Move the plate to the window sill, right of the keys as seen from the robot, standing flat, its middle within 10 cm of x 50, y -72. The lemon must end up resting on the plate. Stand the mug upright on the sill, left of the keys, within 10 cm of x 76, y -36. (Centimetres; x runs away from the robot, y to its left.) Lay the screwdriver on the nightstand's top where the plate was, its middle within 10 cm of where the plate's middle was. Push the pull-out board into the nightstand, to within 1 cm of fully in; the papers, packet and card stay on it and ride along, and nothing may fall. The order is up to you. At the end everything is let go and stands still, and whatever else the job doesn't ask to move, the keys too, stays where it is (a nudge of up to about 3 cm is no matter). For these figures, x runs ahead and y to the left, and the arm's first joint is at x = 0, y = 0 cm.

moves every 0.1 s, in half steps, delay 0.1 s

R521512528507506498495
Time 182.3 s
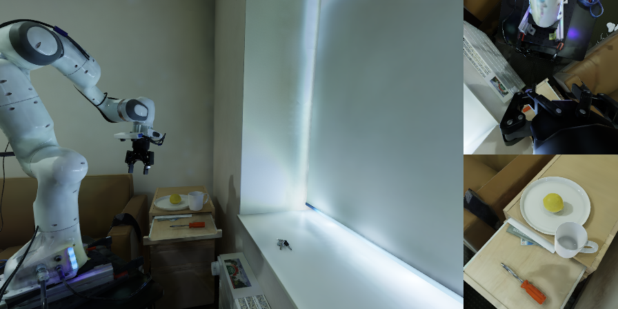C507 R394553503493597478409503541088e357443414

R541524557514510493495
R566540589522516489491
R585550610523522488494
R596554622524524486489
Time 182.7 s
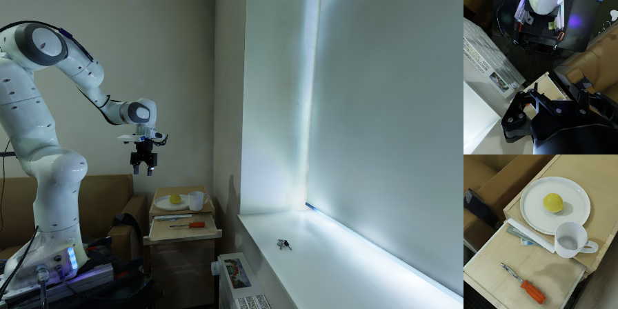C507 R399556510495599486411502545080e359443418

R603556630524524486494
R603556635526524488490
R603556635527524486494
R605556637527524486487
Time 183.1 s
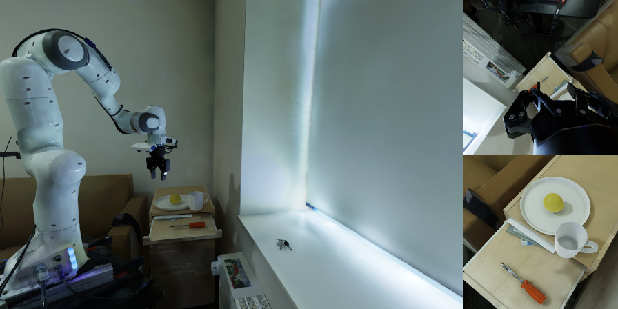C507 R412564528501600501417501556068e367443430

R604556638527524486493
R602556637526524488489
R604558638526524488495
R602564637522520489493
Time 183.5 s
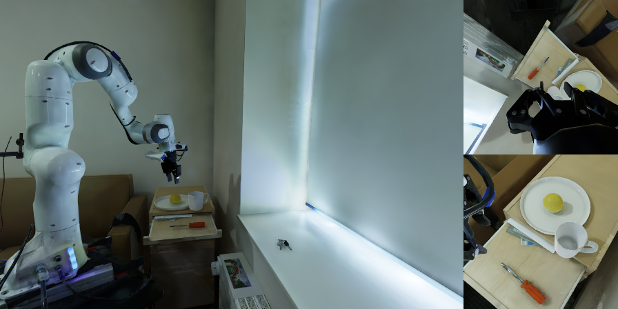C507 R426572546509598515424497565055e378447444

R602568637519518490500
R599574637515514492500
R598580639512512495500
R587576627508508496500
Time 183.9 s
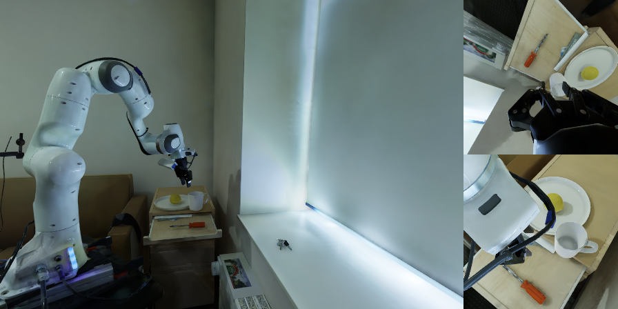C507 R439581562515596524430494571050e388456459

R577570616505504497500
R556546583
R536524556
R522506534
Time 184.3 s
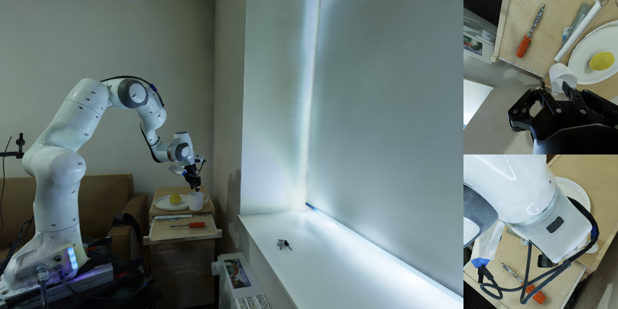C507 R448591575516595526431492572050e396466470

R515496520
R510492513
R508496506
R504500501
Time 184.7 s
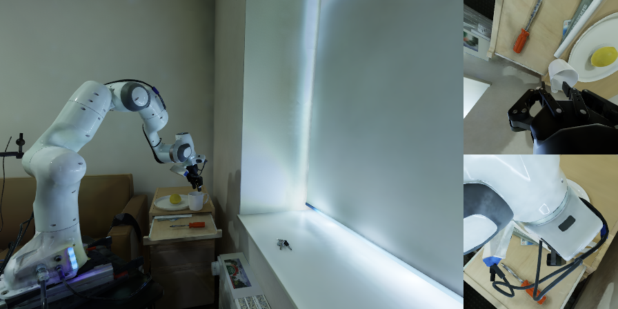C507 R450590579517595527431492572050e397469472

R501504498
R500506497
R500504497
hold
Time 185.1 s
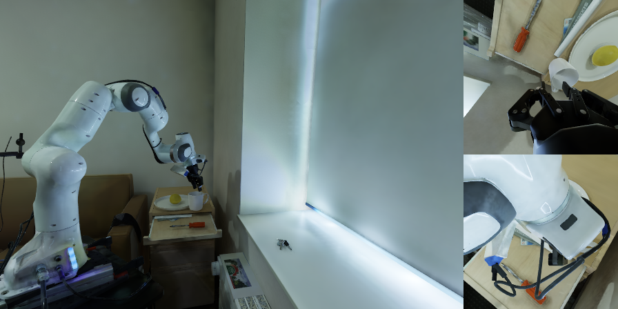C507 R450591579518595527431493572050e397469473

hold
hold
hold
R502514507
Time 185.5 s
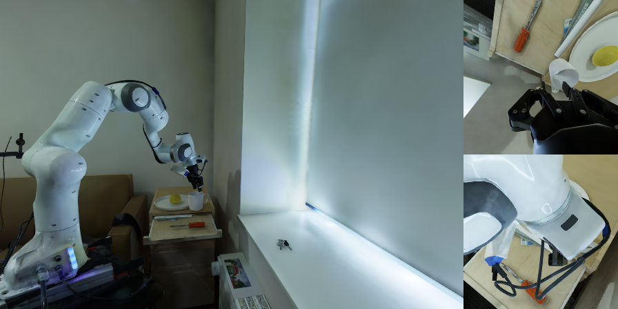C507 R450591579518595526431493572050e397470473

R506530515
R509548520
R512560526
R514564527
R515562528
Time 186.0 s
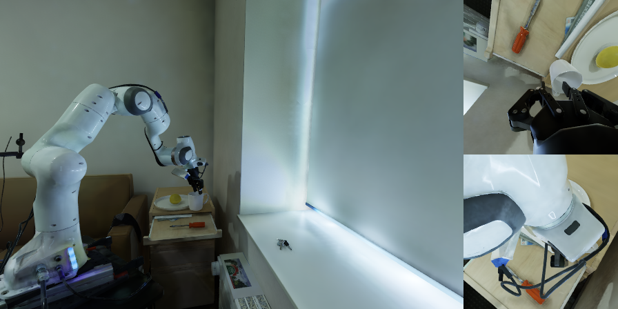C507 R451597580517595525431493573050e398473476

R515554528
R515544526
R512528523505500497500
R509514518505500497500
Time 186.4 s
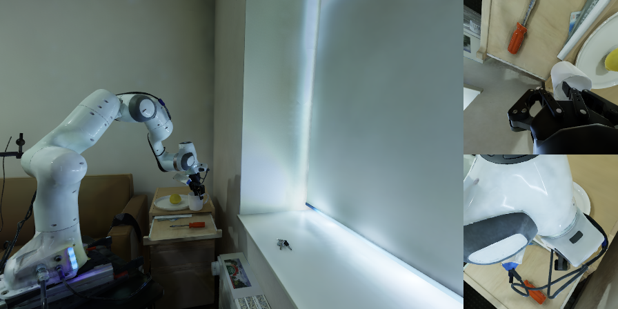C507 R452604582517596523432494573050e400479479

R506504515505500497460
R505498512507500498460
R504498511507500498460
R504498508507500498464
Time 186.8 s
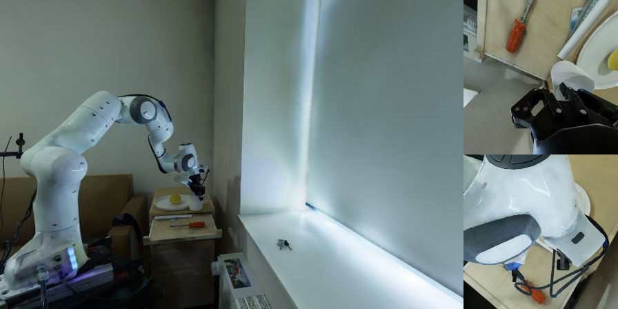C507 R453606583517596524432494573031e400481481

R503500505504500498474
R502502501503500500484
R498502499500500500493
R498502499500500500493
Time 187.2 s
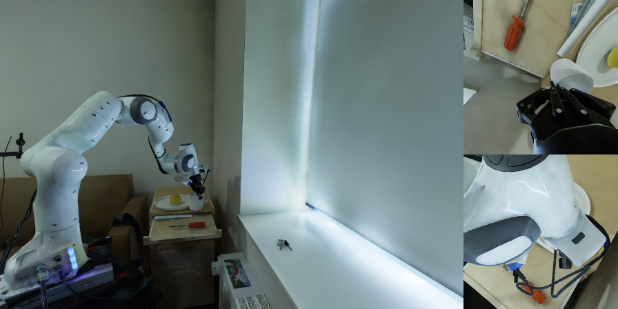C507 R453606584518595526432493573007e401481481

R498502499500500500493
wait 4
R498486499
R498470499
R498448499
R498428499
R497410497
R497400495
R493416489
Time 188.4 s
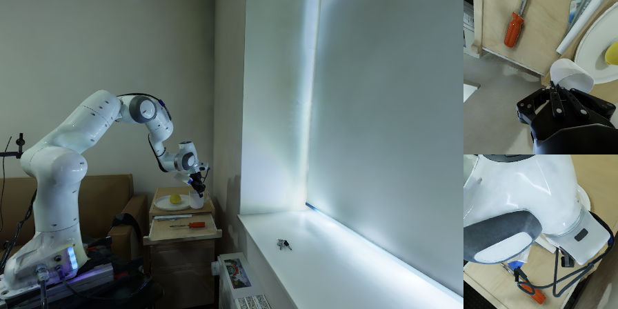C507 R454601586519594527432493573007e400479480

R489436485
R486456486
R484468484496498505493
R486472486
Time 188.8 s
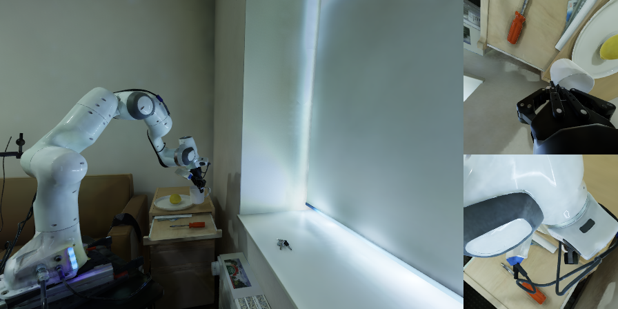C507 R455596586520594527432493573007e399476478

R487470487
R491470490
R494474492
R498484493
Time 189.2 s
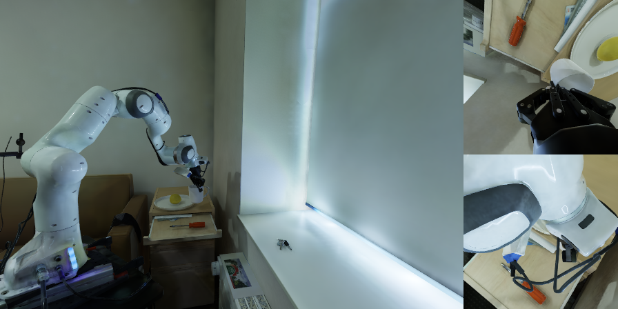C507 R453593585519595526432494573007e398475477

R499496494
R501506498
R502510501
R501508506
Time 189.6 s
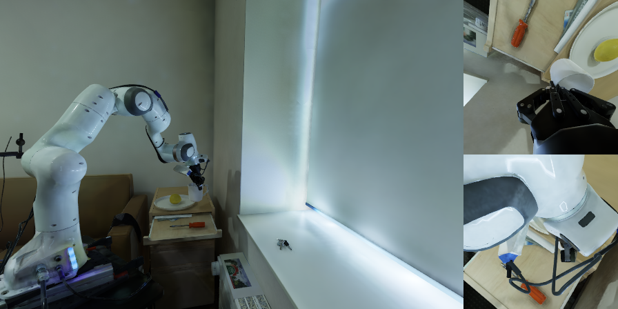C507 R453591583518595525431493572007e398473476

R501504508
R502504510
R504504508
R504504508
R504504508
R504504508
R504502508
R505502509
R505500509
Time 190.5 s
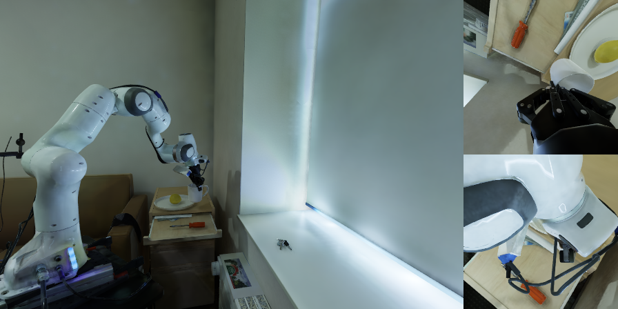C507 R453592583517595525431493572007e398473476

R505500507
R502500504
hold
hold
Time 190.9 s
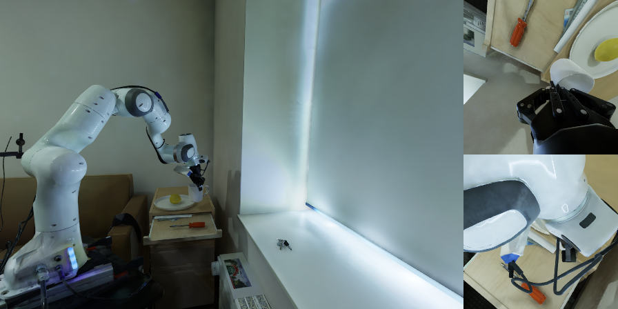C507 R453592584518595526431493572007e399473476

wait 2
R514496465500502500493
R529492431500506500493
R547490388500508500493
R556484351498508499493
R557474329497508500493
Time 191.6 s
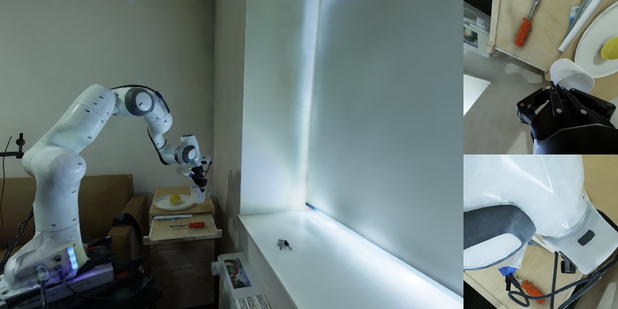C507 R459593579519595526433493574007e400472474

R550468321497508500493
R543464320499508502493
R536466322499506502493
R531468325499506502493
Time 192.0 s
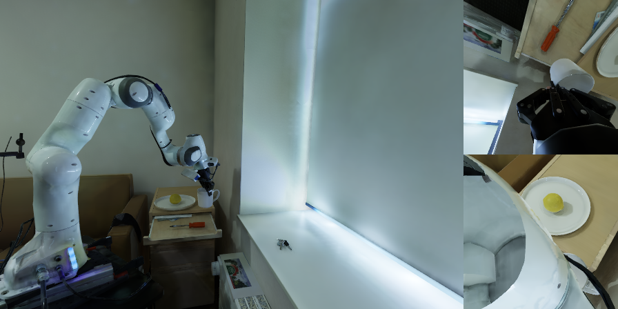C507 R471591556520595525437493578007e403466464

R528470328499506502493
R529470331499506502493
R530470335500506500493
R539470340500506500493
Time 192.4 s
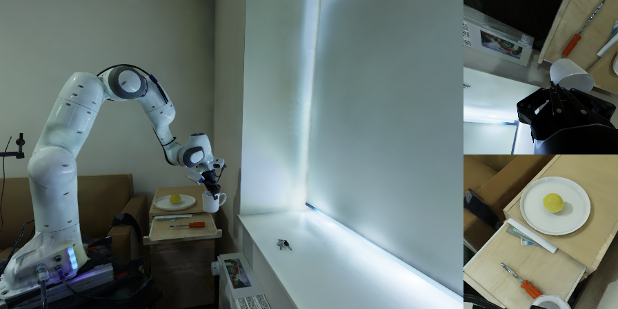C507 R480590536521595524441493580007e403460454

R547472347500508500493
R565474362500508500493
R580476379500508500493
R600482409499508502493
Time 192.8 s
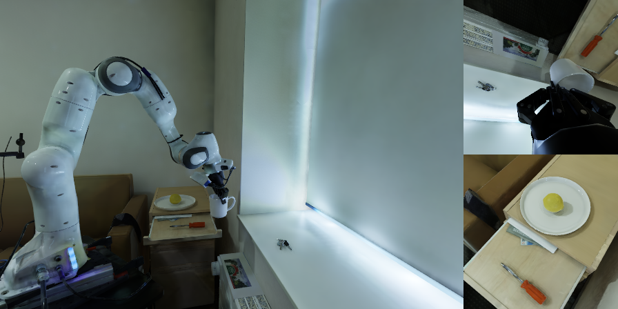C507 R493587512523595523446493584007e405457445

R616486435499508502493
R632494472499508504493
R646506497499508504493
R655516517501506506493
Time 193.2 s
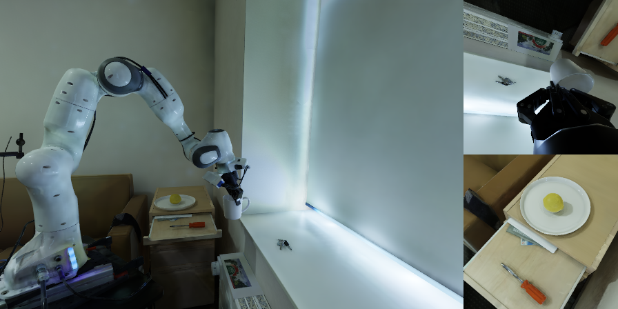C507 R510584501526594521450494587007e410459441

R660522529499506504493
R664526535499506504493
R668524536499508504493
R655532533499508504493
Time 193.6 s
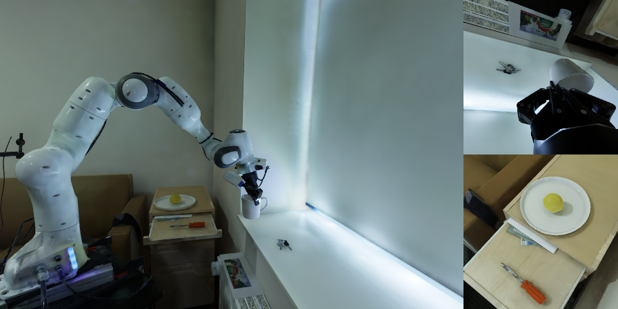C507 R532585504526594521454493588007e422471445

R642540530497508503493
R599554522497506503493
R560562516496504505493
R531558510496504505493
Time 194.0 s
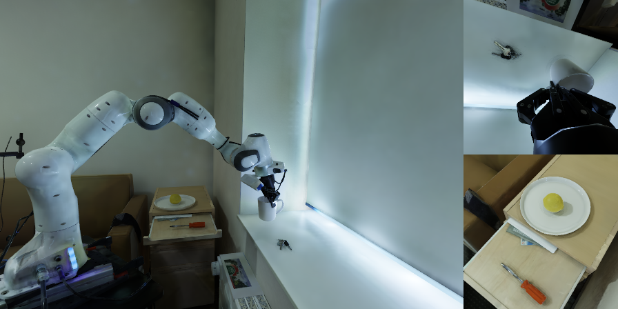C507 R550590507526594521456492589007e432486448

R515546504495504503493
R508524499496504502493
R505508497
R502504494496504502533
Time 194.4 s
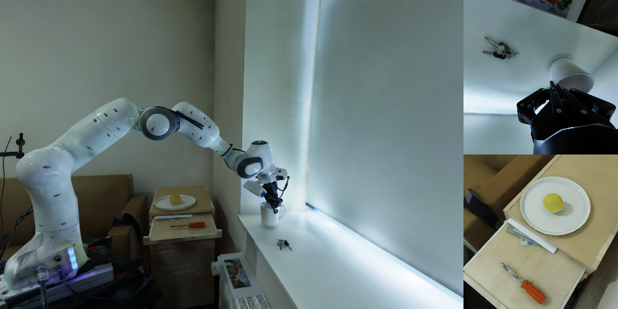C507 R552596509526594521456492589007e435493450

R501504493496504502533
R501504493495504503531
R495510491495502503521
R495512491495500503511
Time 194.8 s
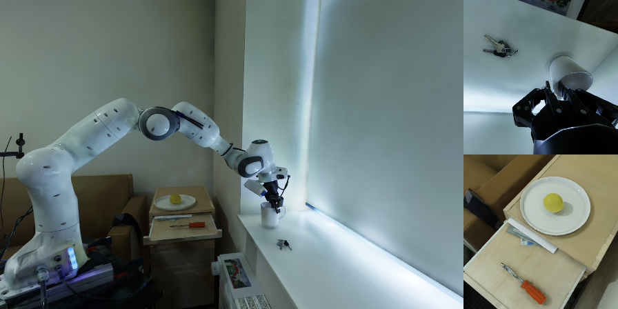C507 R553595509526594521457492590033e435493450

R495512493
R497508495
R498504499
hold
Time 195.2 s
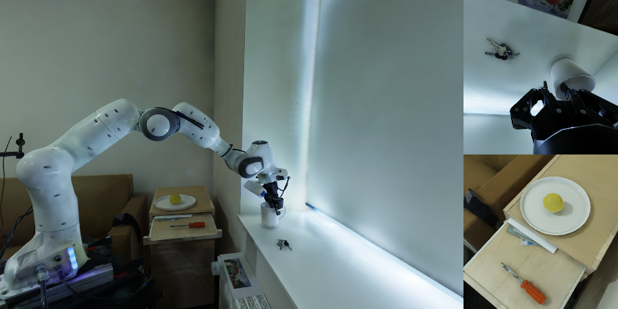C507 R552597508525595519457493590040e435494450

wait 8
R492474494
R486446488
R454416480
R423390470
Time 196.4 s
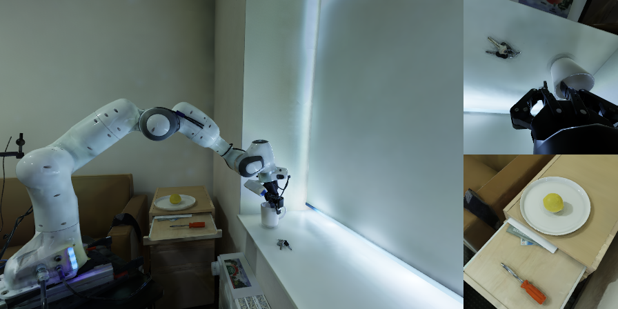C507 R553596508526595519457493590040e435494450

R373410465499496504494
R335440461501492506494
R308472462501490506492
R296492463503488503500
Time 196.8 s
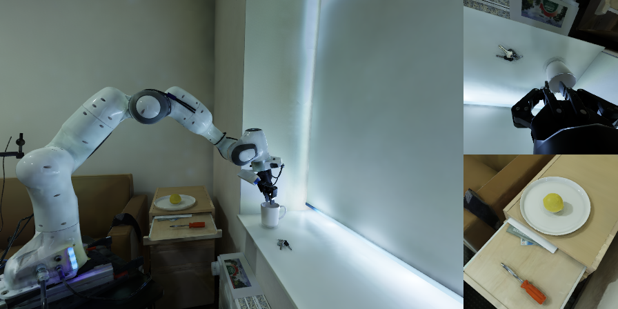C507 R542583506525595519455494589033e427478447

R291498467503488503493
R291496469504488501500
R297492482503488500493
R301490493504486498500
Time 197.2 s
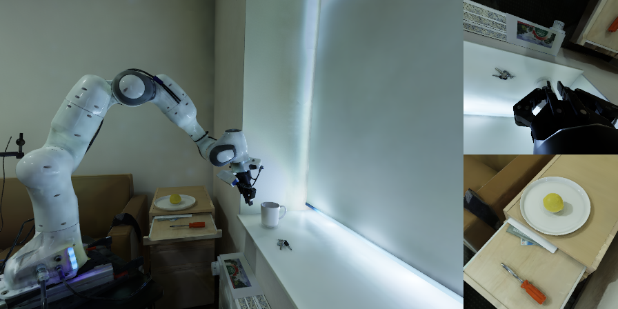C507 R518585505521596520451492587025e416465444

R309490513503486497495
R318492528503486497500
R330492548503488497500
R339494562504490498500
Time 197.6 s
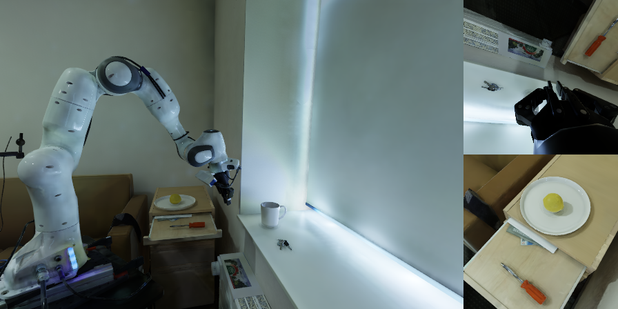C507 R493586510518596522445492583019e405457443

R355494574504492498500
R367496585505492497500
R378496591504492495495
R384498593504492495495
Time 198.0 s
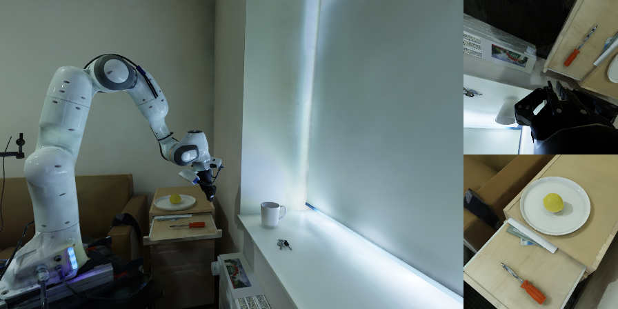C507 R472587525516596524440490579019e398454447

R388500594503492497495
R392502595503492497500
R395506598503492497500
R399510603504492498500
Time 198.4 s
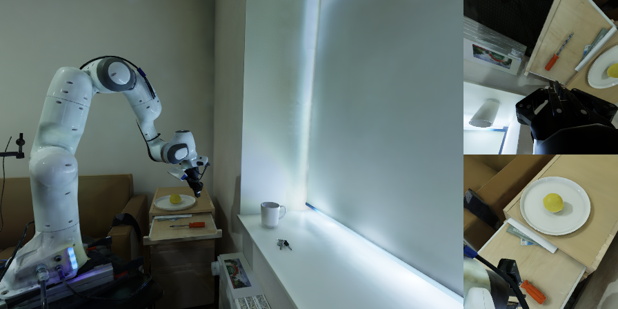C507 R454587541515596525436490576013e393454452

R401512610504492498500
R404514612504492498500
R405516614503492500495
R406516617503492500495
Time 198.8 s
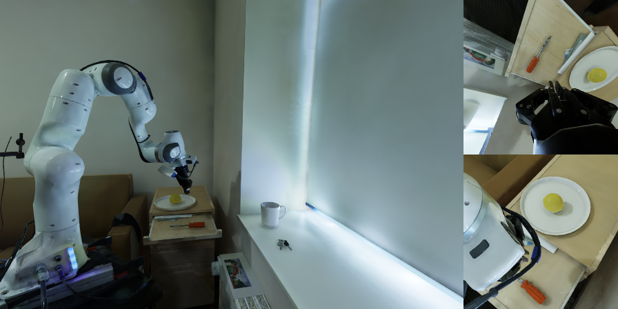C507 R437588557514595526432489573012e390456459

R407518615502492501495
R407518615500490500500
R406518617500490500500
R406518617500490500500
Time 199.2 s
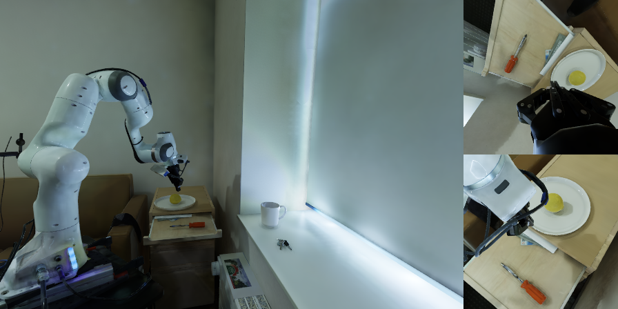C507 R421590574512595528429488569006e386461468

R404518618500492500500
R406518619500492500500
R405518621500492500500
R405520624500492500500
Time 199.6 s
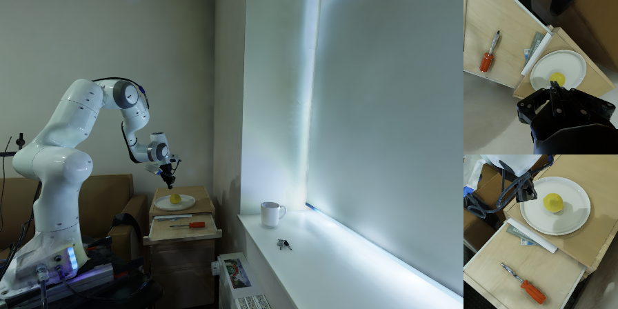C507 R405591591509595529425487565006e382467477

R406524625500492500495
R408530626500492500495
R409542628500492500495
R411552629500494500500
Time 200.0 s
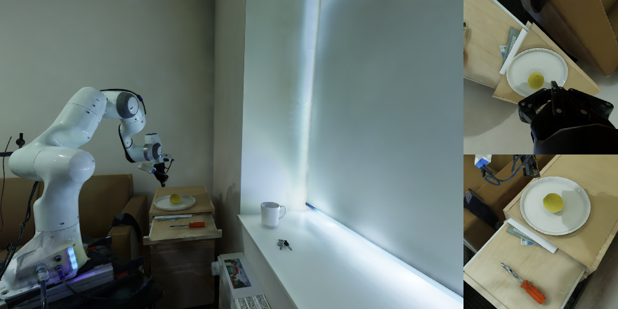C507 R390593608507595529422487562001e377477487

R412564630
R416574633
R429574620
R443570609
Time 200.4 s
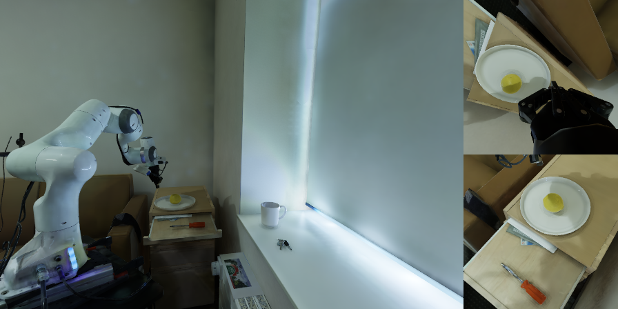C507 R375601623506596528421488560000e372492496

R469550578
R489528554
R502512533
R506500521
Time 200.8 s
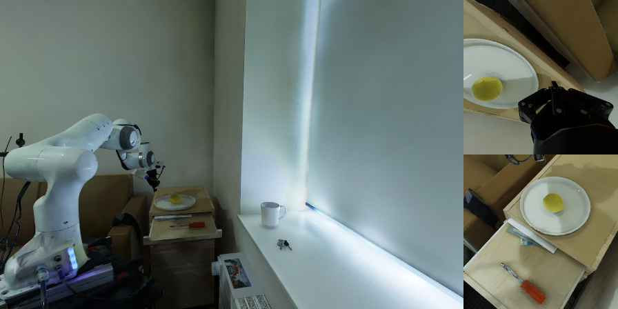C507 R369609633507596529421488560000e368509502

R503496513
R499496507
hold
R496504499
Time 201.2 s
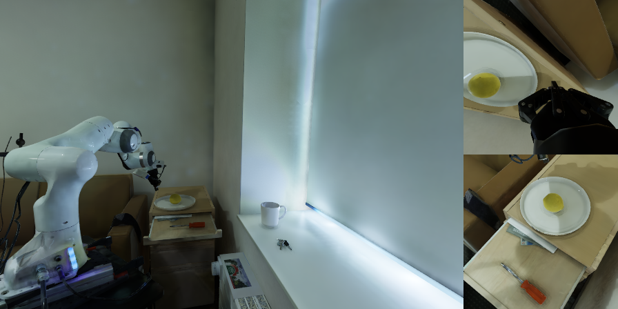C507 R370608635508595530421487560000e368512502

R495506496
R495504496
R498502496
hold
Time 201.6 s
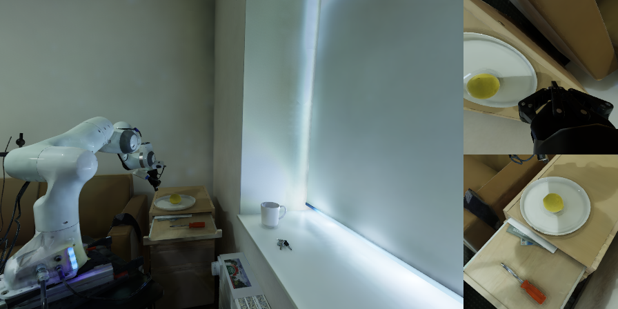C507 R370609635507595529421488560000e368512503

hold
hold
hold
hold
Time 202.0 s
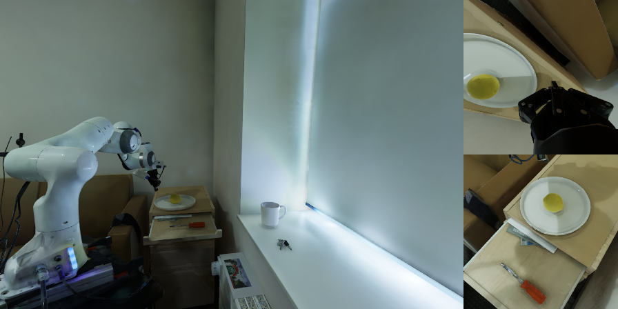C507 R370609635507595529421487561000e368512503

hold
hold
hold
hold
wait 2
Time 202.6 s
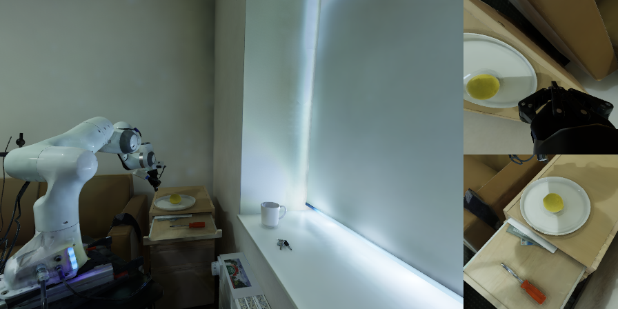C507 R370609635507595529421487560000e368512503

R500496500
R500496500
R500496500
R500496500
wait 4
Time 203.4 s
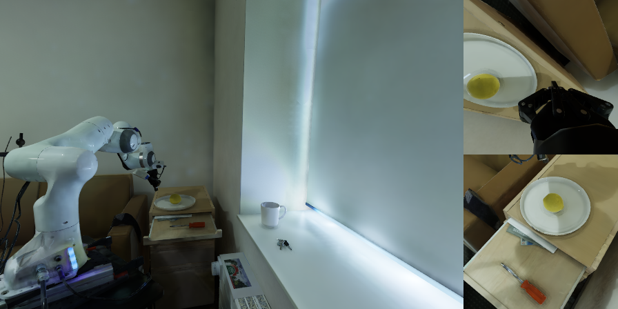C507 R370609635507595529421487560000e368512502

hold
R500520497500498500500
R499540494501496498500
R502560491
R505574491
R512568492
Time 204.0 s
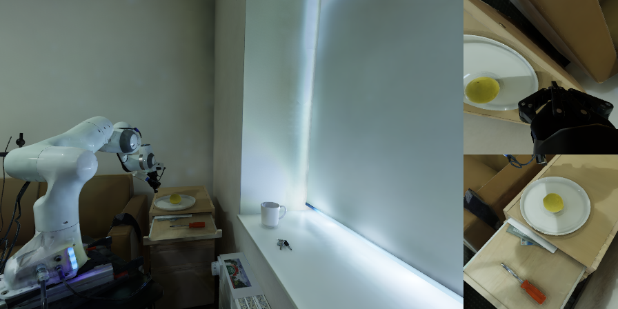C507 R370613633507595529420488559000e368512503

R517558496
R524538496
R529524496
R538514492
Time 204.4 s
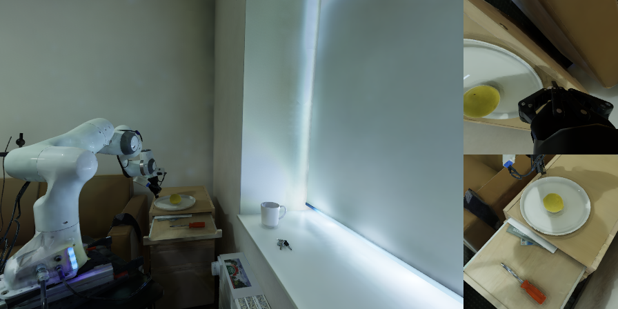C507 R372620631507595529420488559000e369514503

R543508486
R555504475
R565500466
R576500456
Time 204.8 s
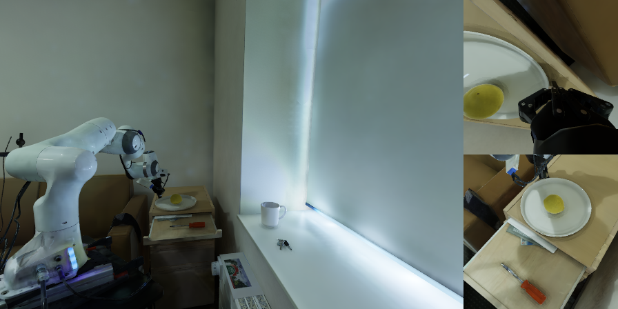C507 R378621630507595531420487559000e372513502

R582502448
R582504446
R577504445
R570506447
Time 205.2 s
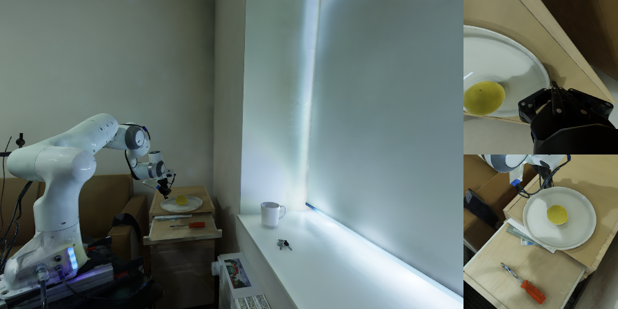C507 R391621625508595531420487559000e377507501

R563504449
R549504457
R538504464
R518504476
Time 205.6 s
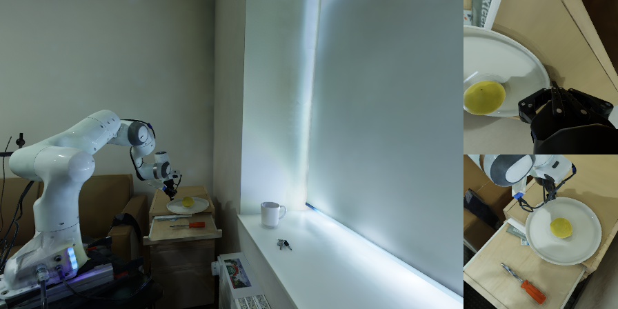C507 R402621619509595531420488559000e382503499

R504504485
R495504493
R493504496
R494504498
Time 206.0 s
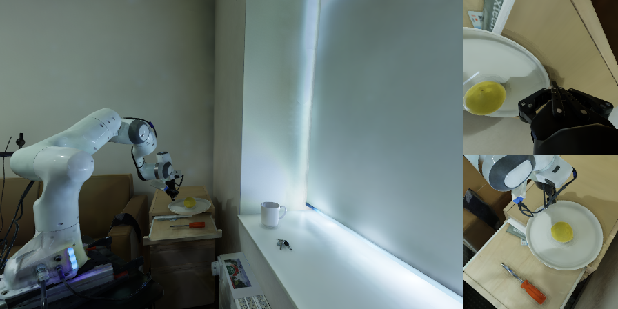C507 R404621617508595530420488559000e384501498

R494502498
R496502499
hold
hold
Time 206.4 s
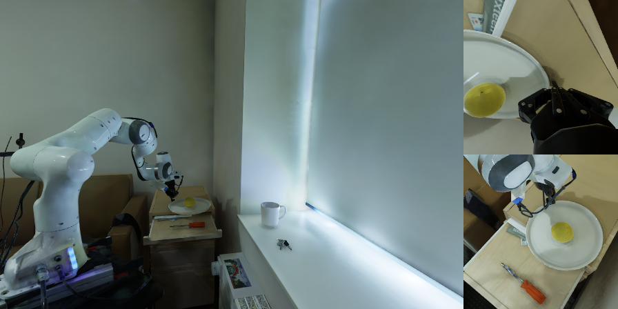C507 R403622616507595530420487559000e384501498

hold
hold
hold
R495472506
R491444508
